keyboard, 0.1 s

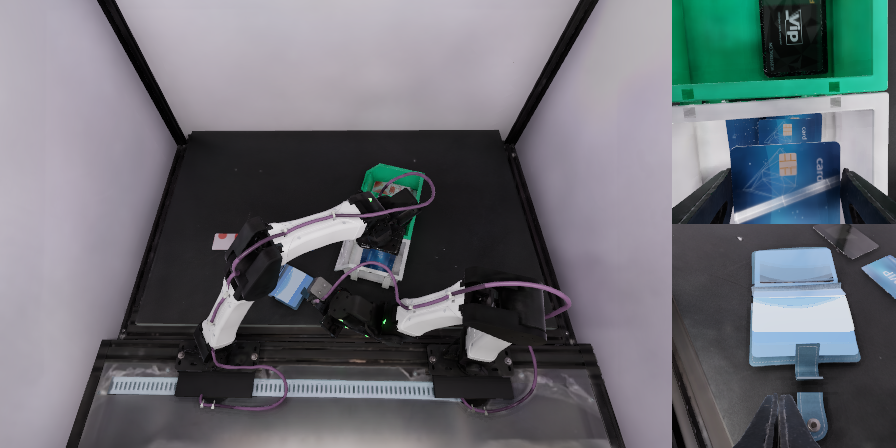R -63 893 304, -70 58 43, 53 0 85, 0. L 106 847 453, 18 94 28, 94 -8 -34, 53. Camera 965, -1 86 51, 100 2 0

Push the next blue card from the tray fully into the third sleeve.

L> a2 r1 e1 x4
